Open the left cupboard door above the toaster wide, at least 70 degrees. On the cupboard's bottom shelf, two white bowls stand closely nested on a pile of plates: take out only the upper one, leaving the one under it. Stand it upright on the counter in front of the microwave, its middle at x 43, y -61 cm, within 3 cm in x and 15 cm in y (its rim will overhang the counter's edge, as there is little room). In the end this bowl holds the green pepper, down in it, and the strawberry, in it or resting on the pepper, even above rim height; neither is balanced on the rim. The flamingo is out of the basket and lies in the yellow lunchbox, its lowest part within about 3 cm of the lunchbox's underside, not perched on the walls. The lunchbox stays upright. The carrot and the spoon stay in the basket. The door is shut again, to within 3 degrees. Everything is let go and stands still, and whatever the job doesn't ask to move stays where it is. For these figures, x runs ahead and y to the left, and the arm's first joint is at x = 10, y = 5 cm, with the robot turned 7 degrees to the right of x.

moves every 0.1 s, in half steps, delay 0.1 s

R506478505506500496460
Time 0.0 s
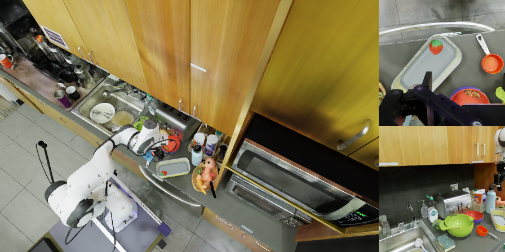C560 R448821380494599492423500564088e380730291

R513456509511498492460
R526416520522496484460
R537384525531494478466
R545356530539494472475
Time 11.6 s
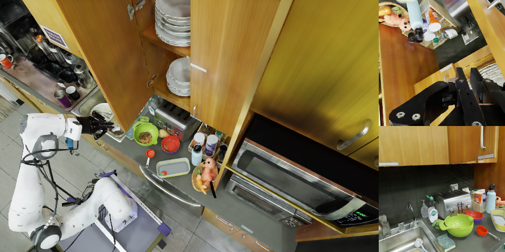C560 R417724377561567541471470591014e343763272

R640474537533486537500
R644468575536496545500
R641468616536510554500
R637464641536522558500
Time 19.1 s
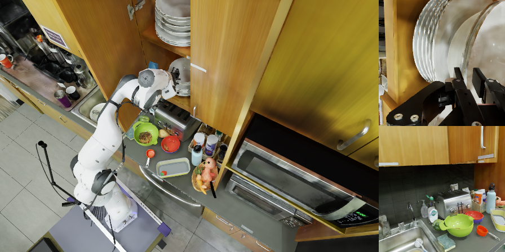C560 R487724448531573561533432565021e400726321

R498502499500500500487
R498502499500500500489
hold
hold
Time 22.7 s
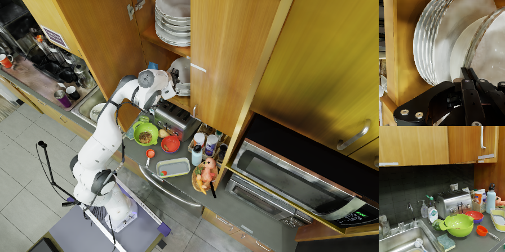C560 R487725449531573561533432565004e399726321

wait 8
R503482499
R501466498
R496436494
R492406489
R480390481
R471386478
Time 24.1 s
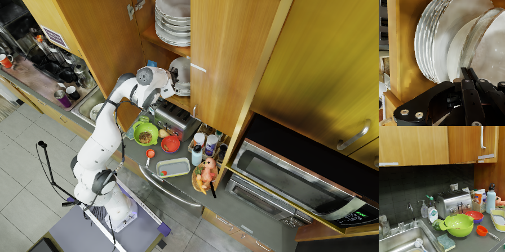C560 R486719446530574560534433566004e400726322

R463410475
R459434470
R471458478
R479470487
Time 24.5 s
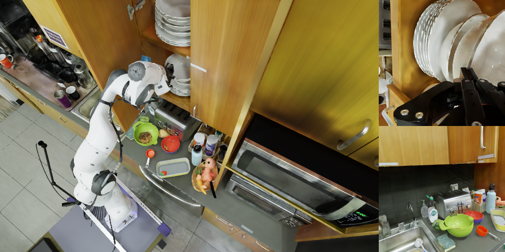C560 R481709442531574560534433566004e399726321

R488476496
R493480501
R495482502
R495482502
R495482502
R495482502
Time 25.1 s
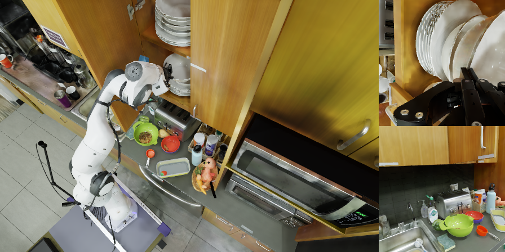C560 R480708440531574560534433566004e398726320

R496486504
R497490505
R498496508
R499498506
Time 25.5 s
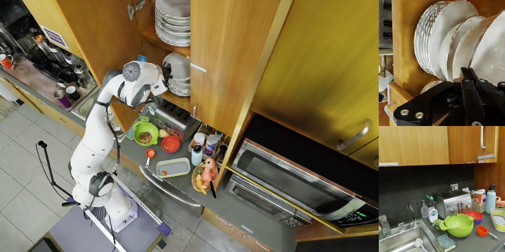C560 R479706440532573560533432565004e398726320

R499500506
R500502504
R503502504
R503502504
R503502504
R501502503
hold
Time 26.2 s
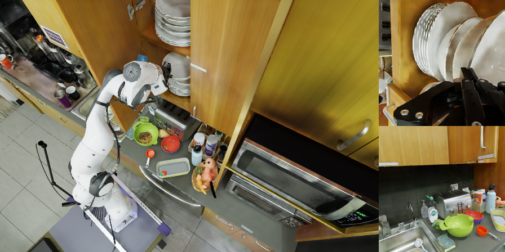C560 R479706440531573561533431565004e398726320

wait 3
R484500478
R470502458
R443504417500504500497
R420510383
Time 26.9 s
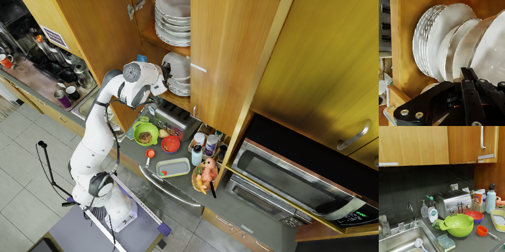C560 R478705439531572562534431564004e396726318

R401516358496506498497
R390524341495506497497
R392536333494508499497
R400548331494510499497
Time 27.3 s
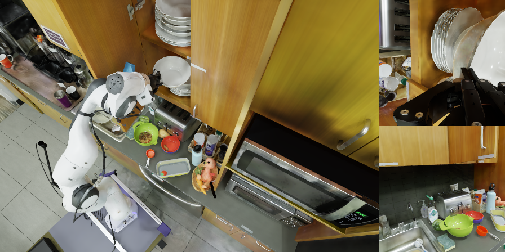C560 R466703423533572562536430562004e383727307

R431570326496518500497
R460588325496526500497
R500610327496538500497
R529624327496548500497
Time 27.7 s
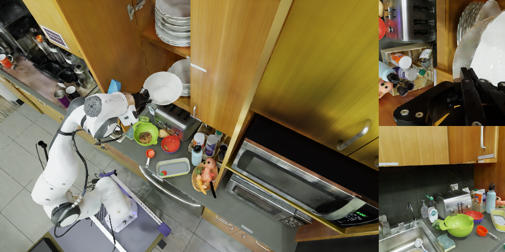C560 R457707400538572559541430559004e366735293

R549630328494554499497
R558630332495558497497
R562628337496558496497
R563626339496556496497
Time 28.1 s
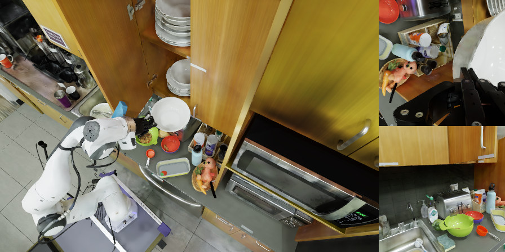C560 R465725373550573546557432546004e350746288

R565628345496554496497
R565630349494552495497
R569634358494550495497
R571636363494548495497
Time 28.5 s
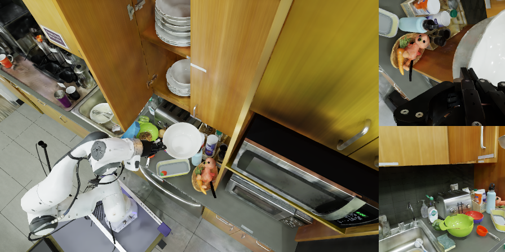C560 R475740355558574534566432532004e341753291

R577638371494544495497
R578640376493542496497
R579642383493540496497
R581642389493538496497
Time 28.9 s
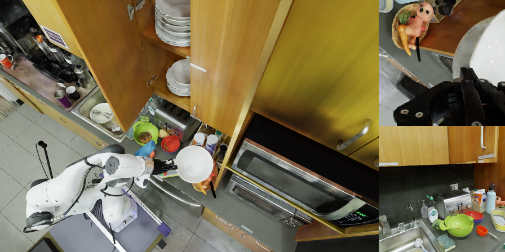C560 R488760337564573522571432517004e337755298

R584640395492536498497
R590640397491534500497
R597636406491530500497
R601634412490526502497
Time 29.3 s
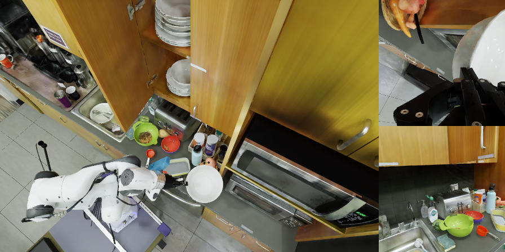C560 R503783321568572509572431503004e342748306

R606630423490522502497
R611628431492518503497
R616626440492514503497
R619624446491512504497
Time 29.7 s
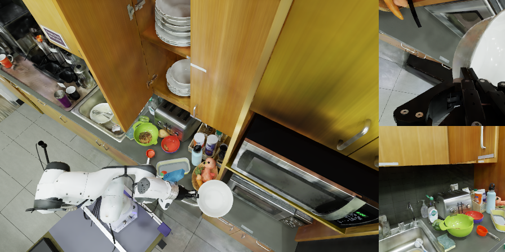C560 R516799312569572502572431496004e358737311

R624620455491508504497
R631614463493504505497
R637610468494502504497
R639610469494502504497
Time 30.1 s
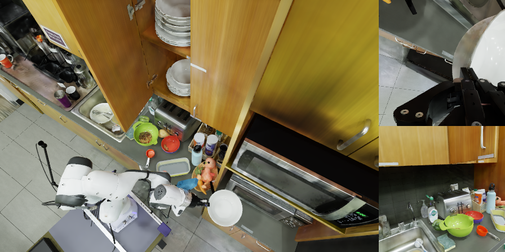C560 R534819304568573497573432493004e390727312

R640612472495502502497
R640612476
R631614481
R622616481496500500497
